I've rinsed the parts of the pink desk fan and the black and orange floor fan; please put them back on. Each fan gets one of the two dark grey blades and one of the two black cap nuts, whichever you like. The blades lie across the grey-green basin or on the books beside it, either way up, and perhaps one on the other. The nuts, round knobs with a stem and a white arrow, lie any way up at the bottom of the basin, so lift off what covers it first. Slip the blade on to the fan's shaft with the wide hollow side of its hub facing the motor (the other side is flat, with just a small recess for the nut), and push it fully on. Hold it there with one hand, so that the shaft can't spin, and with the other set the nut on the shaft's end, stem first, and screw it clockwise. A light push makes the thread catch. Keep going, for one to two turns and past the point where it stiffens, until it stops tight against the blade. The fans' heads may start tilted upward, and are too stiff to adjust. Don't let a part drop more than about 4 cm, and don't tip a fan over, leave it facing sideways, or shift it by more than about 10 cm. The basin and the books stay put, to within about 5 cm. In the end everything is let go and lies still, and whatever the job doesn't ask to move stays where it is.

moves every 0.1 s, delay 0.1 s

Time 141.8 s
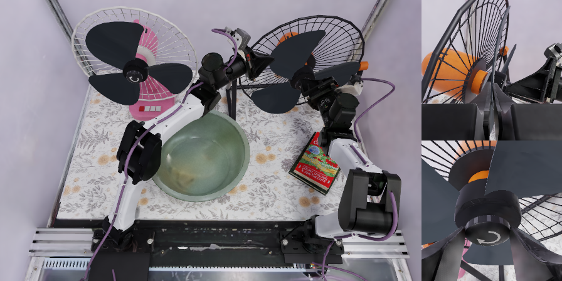C559 R578673408492501600562578505053 L546644409587473542539485409002

R498503499499500518490 L504513494498504504499
R497502499500499513490 L504513494498504504499
R500500500500500500490 L504513494498504504499
R500500500500500500490 L504513494497504504499
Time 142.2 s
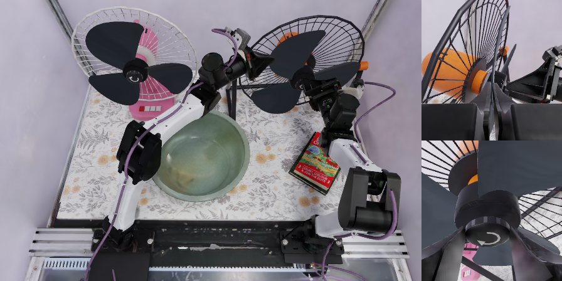C559 R579673408493501600553584503053 L546644409587473542539485409002

L504513494497504504499
L504513494498504504499
L504513494498504504499
L504514494497504504499
L504513494497504504499
L504513494498504504499
L504514494498504504499
L504513494497504504499
L504514494497504504499
L504514494498504504499
R500500500500500500526 L504514494498504504499
R500500500500500500526 L504513494497504504499
R500500500500500500525 L504513494497504504499
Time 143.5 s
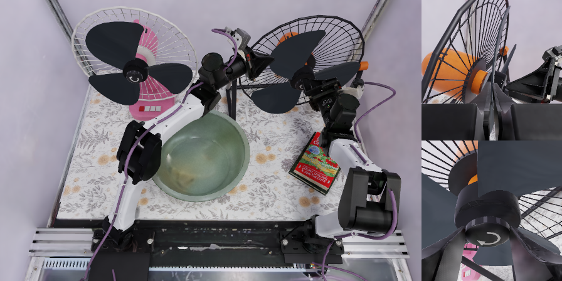C559 R579673408493501600553585503064 L546644409587473542539485409002

L504513494498504504499
L504513494498504504499
L504513494498504504499
L504513494498504504499
R499501500502500485500 L504513494497504504499
R499502500503500471500 L504514494497504504499
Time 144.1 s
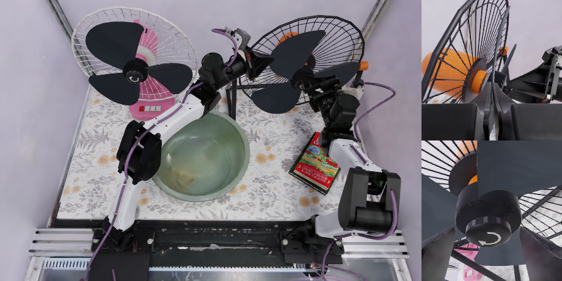C559 R579673408493501600553585503077 L546644409587473542539485409002

R498501500504500459500 L504513494498504504499
R497499499504500453500 L504514494497504504499
R500496499504500463500 L504513494498504504499
R503494499503501476500 L504513494498504504499
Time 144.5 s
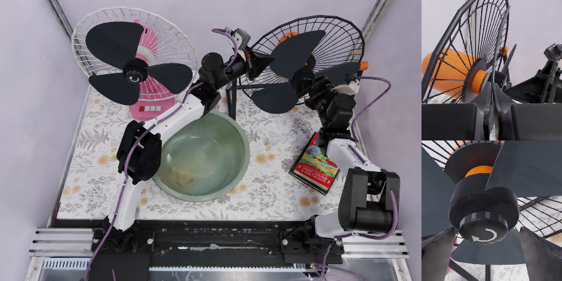C559 R577675408490502600576564506077 L546644409587473542539485409002

R504491499503502487500 L504513494498504504499
R503490498502502493500 L504513494497504504499
R502489498502502495500 L504514494497504504499
R501489498502501497500 L504513494498504504499
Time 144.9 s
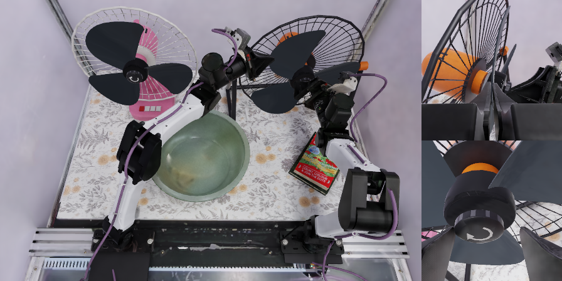C559 R578676408491502600584553507077 L546644409587473542539485409002

R500490499 L504513494498504504499
R500492500 L504513494498504504499
R500497500 L504513494497504504499
L504514494497504504499
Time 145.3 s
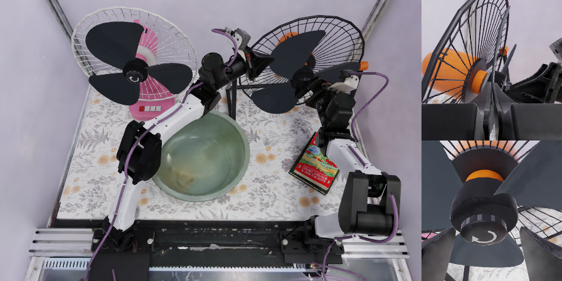C559 R578673408492500600586551507077 L546644409587473542539485409002

L504514494498504504499
R500501500500500500460 L504513494498504504499
R500500502500500500460 L504513494497504504499
R500500502500500500460 L504513494498504504499
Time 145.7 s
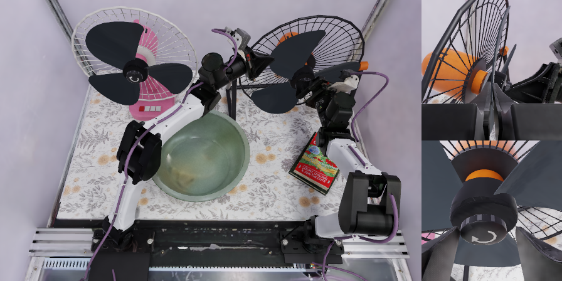C559 R577673408491500600586550508060 L546644409587473542539485409002

R502502501499501500460 L504514494498504504499
R503502501499501500460 L504514494498504504499
R503503501499501500460 L504514494497504504499
R503503504499501508490 L504513494498504504499
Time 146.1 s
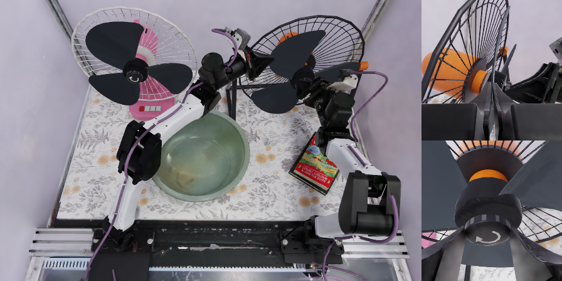C559 R577672408490500600586550508053 L546644409587473542539485409002

R503503504498500517490 L504514494498504504499
R502503504498500525490 L504513494498504504499
R502503504497500532490 L504513494498504504499
R502503505497501538490 L504513494497504504499
R502504505497501541490 L504514494497504504499
R501504505497501535490 L504513494497504504499
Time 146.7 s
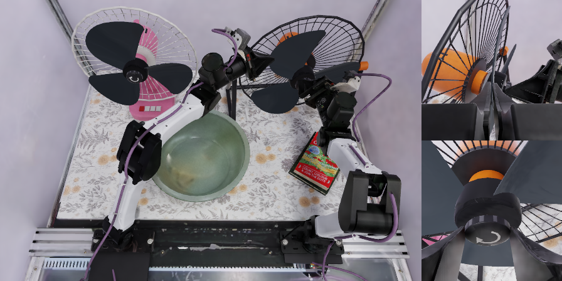C559 R578672408490500600577563507053 L546644409587473542539485409002

R501503504498500528490 L504514494497504504499
R500503503499500520490 L504513494497504504499
R499503502500500515490 L504514494497504504499
R500500500500500500490 L504513494497504504499
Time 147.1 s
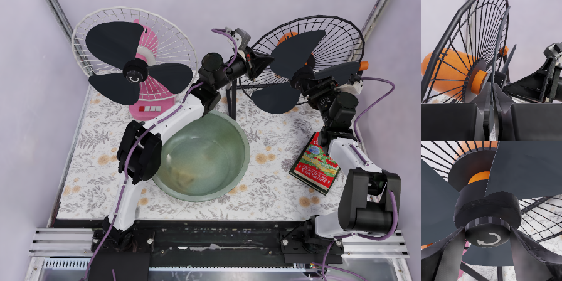C559 R578673408492501600565576505053 L546644409587473542539485409002

R500500500500500500490 L504514494497504504499
L504514494497504504499
L504514494497504504499
L504514494497504504499
L504514494497504504499
L504514494497504504499
L504514494497504504499
L504514494497504504499
L504513494497504504499
L504514494497504504499
L504514494497504504499
R500500500500500500518 L504514494497504504499
R500500500500500500518 L504513494497504504499
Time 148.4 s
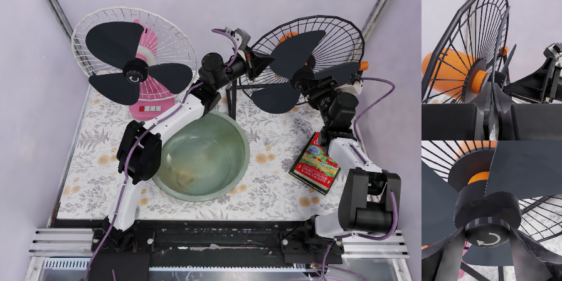C559 R578673409492501600565576505053 L546644409587473542539485409002

R500500500500500500517 L504513494497504504499
L504514494497504504499
L504514494497504504499
L504513494497504504499
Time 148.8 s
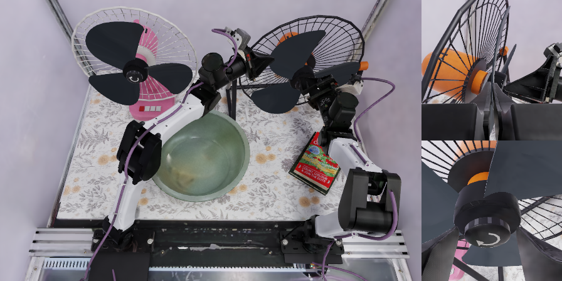C559 R579673409492501600565576504069 L546644409587473542539485409002

L504514494497504504499
R495504500 L504513494497504504499
R491509501 L504514494497504504499
R492509501 L504514494497504504499
R493508500 L504513494497504504499
R497509500 L504513494497504504499
R499510500 L504514494497504504499
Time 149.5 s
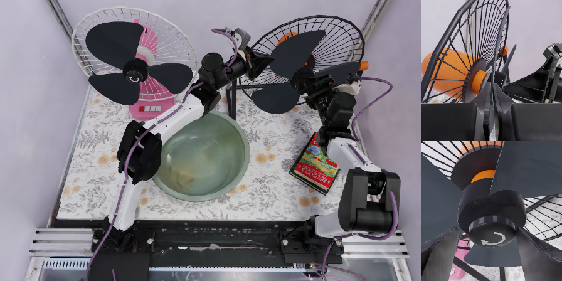C559 R577672409492501600565576505069 L546644409587473542539485409002

R499510500 L504513494497504504499
R498510500 L504513494497504504499
R498510499 L504514494497504504499
R498510499 L504514494497504504499
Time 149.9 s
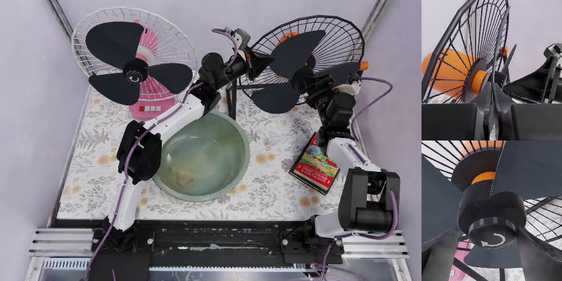C559 R577672409492500600565576505069 L546644409587473542539485409002

R499508499 L504513494497504504499
R500503500 L504513494497504504499
L504514494497504504499
L504514494497504504499
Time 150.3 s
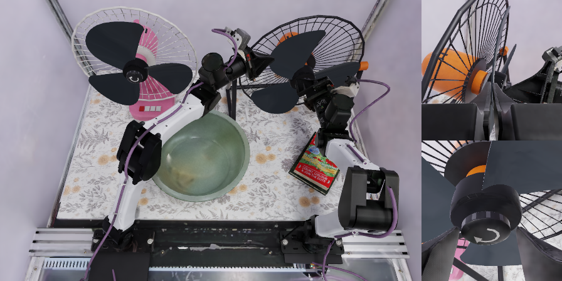C559 R577675409492501600565576504069 L546644409587473542539485409002

R500500500500500500460 L504513494497504504499
R500500500500500500460 L504514494497504504499
R500500500500500500460 L504513494497504504499
R501501500500500500460 L504513494497504504499
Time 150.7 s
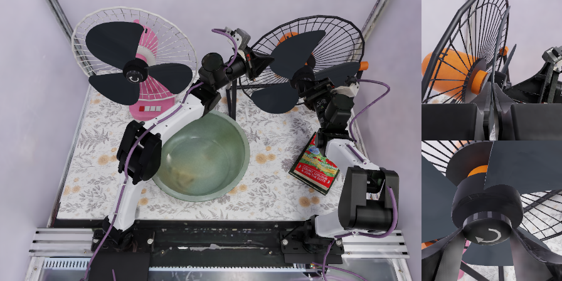C559 R576674409492501600565576505053 L546644409587473542539485409002

R501501500499500500460 L504514494497504504499
R501501500499500500460 L504514494497504504499
R502501500499500509490 L504514494497504504499
R502502500498500517490 L504513494497504504499
R501502500498500525490 L504514494497504504499
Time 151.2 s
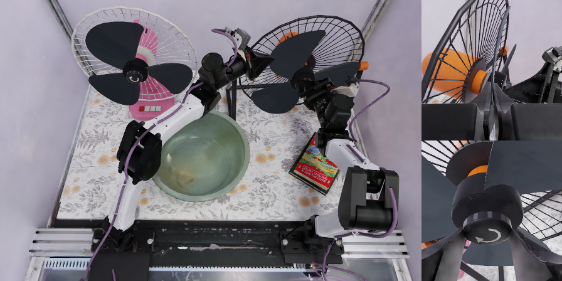C559 R576674409492500600565576505053 L546644409587473542539485409002

R500502500497500532490 L504514494497504504499
R500502500497500529490 L504514494497504504499
R500501500497500524490 L504514494497504504499
R501501500498500518490 L504513494497504504499
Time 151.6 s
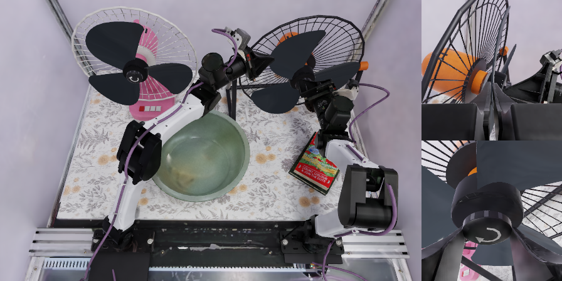C559 R576675409492500600553585505053 L546644409587473542539485409002

R501501500498500514490 L504514494497504504499
R501501500498500511490 L504514494497504504499
R502500500498500510490 L504514494497504504499
R502500500498500508490 L504513494497504504499
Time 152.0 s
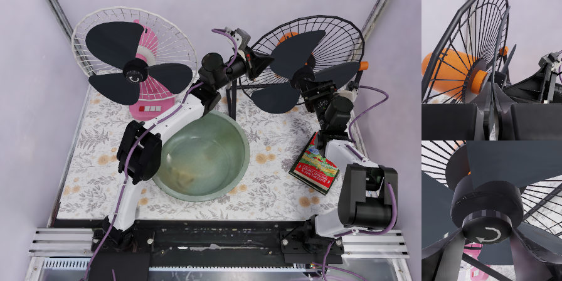C559 R576675409492500600546589504053 L546644409587473542539485409002

R502500500499500507490 L504514494497504504499
R502500500499501505490 L504514494497504504499
R502500500499501503490 L504514494497504504499
R502500500 L504514494497504504499
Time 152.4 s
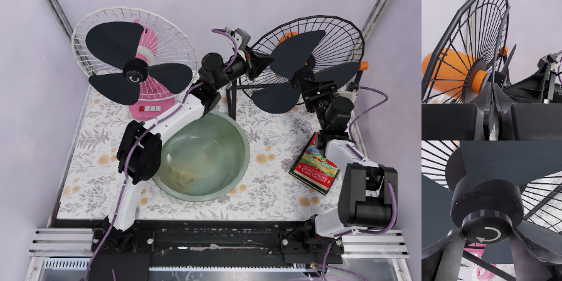C559 R576675409491500600542591504053 L546644409587473542539485409002

R502500500 L504514494497504504499
L504514494497504504499
R502500500 L504514494497504504499
R502500500 L504514494497504504499
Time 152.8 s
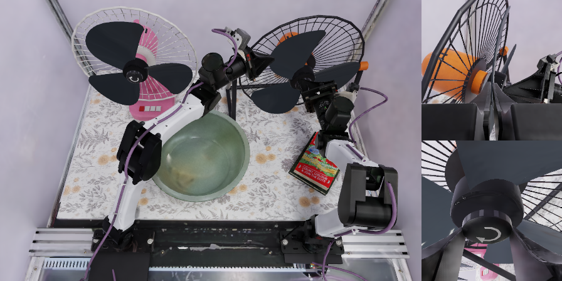C559 R576675409491500600539592503053 L546644409587473542539485409002

L504514494497504504499
L504514494497504504499
L504514494497504504499
L504514494497504504499
L504514494497504504499
L504514494497504504499
L504514494497504504499
L504514494497504504499
L504514494497504504499
L504514494497504504499
R502501500499501515490 L504514494497504504499
R502502500498501531490 L504514494497504504499
R502502500496501546490 L504514494497504504499
R502503500496501558490 L504514494497504504499
R501503500497500547490 L504514494497504504499
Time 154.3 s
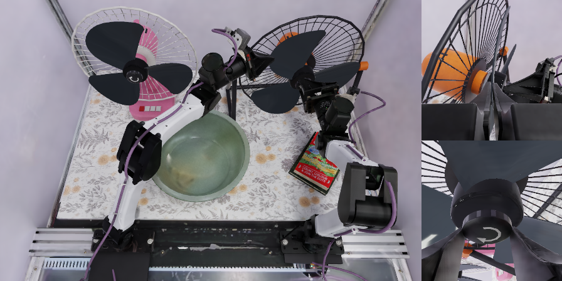C559 R576675409493501600521598501054 L546644409587473542539485409002

R500500500500500500490 L504514494497504504499
R500500500500500500490 L504514494497504504499
R500500500500500497490 L504514494497504504499
L504514494497504504499
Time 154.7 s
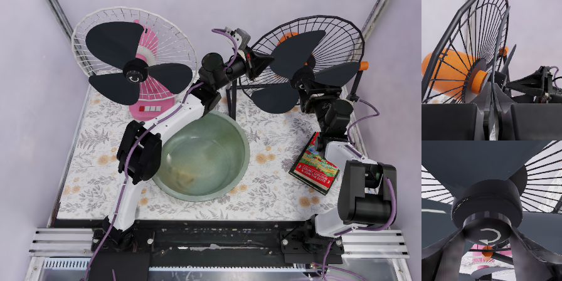C559 R577675409494501600502600499053 L546644409587473542539485409002

L504514494497504504499
R499501500500500511490 L504514494497504504499
R499502500499500525490 L504514494497504504499
R499503500498500538490 L504514494497504504499
R499504500498500549490 L504514494497504504499
R498503500499500541490 L504514494497504504499
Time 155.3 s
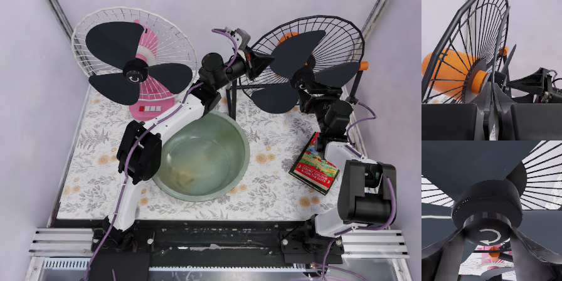C559 R578675409495501600488599498053 L546644409587473542539485409002

R500500500500500500490 L504514494497504504499
R500500500500500500490 L504514494497504505499
L504514494497504505499
L504514494497504504499
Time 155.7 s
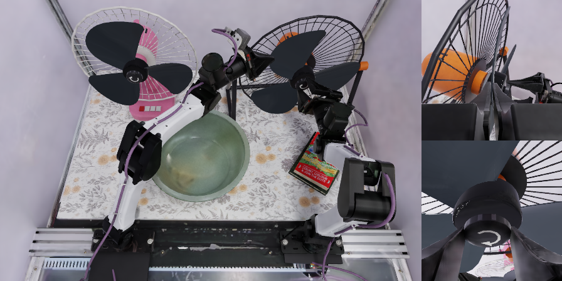C559 R578676409497501600472596498053 L546644409587473542539485409002

L504514494497504504499
R499500500500500498522 L504514494497504505535
R499500500500499498522 L504514494497504505535
R499500500500500498521 L503511495498503504529
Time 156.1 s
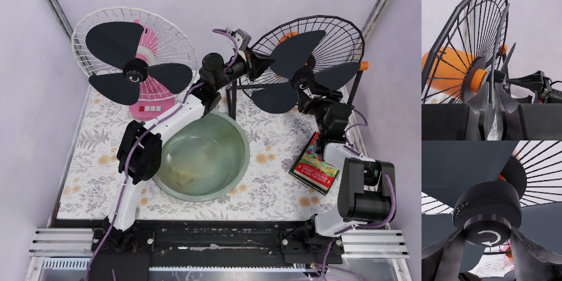C559 R579676409498502600472596497062 L548647408588476541538483409021

R494496499502497498500 L494493500
R491493499503496499500 L487475504506497496500
R491492499503496499500 L487469504508497494500
R492493499503496499500 L489470503507497494500
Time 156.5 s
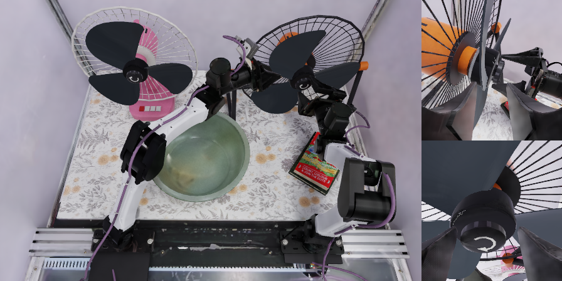C559 R581678409500504600474596496074 L551656406591485538535480408036

R494493494503497500500 L485472500507497495500
R495493489503497500500 L482477496506498496500
R497493480503498500500 L477484490504499497500
R498497471 L474488487504499497500
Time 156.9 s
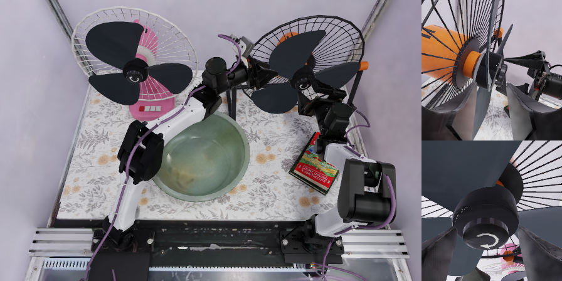C559 R580676408499502600474597497074 L548653407590482539536481409036

R499500462 L470480482503500497500
R502501458 L469470477503500497500
R504504461 L473464476503501497500
R503509467 L477462476504501497500
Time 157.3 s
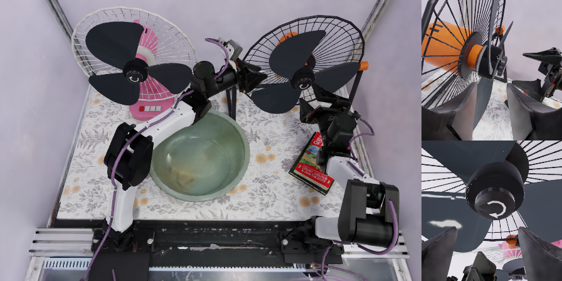C559 R579672397498498600475597502074 L539651403589481541537482409036

R500516481495498501500 L487474484502501498500
R499520492493498502500 L494491492
R499519498493499502500 L499504499
R500518499494499502500 L501510501497501501500
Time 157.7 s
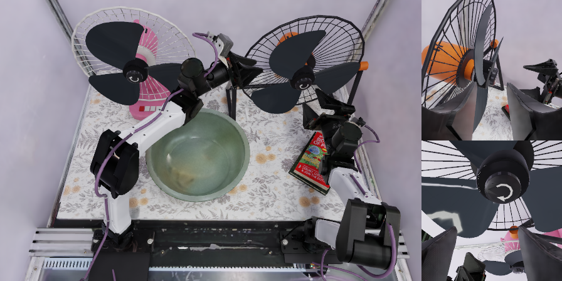C559 R580671390498496600475597504074 L534640397589476539536486408036

R501517499495500502500 L501510501497500501500
R501515499495500502500 L501509502497500501500
R501514499496500501500 L501507502
R501510500497500501500 L501504501
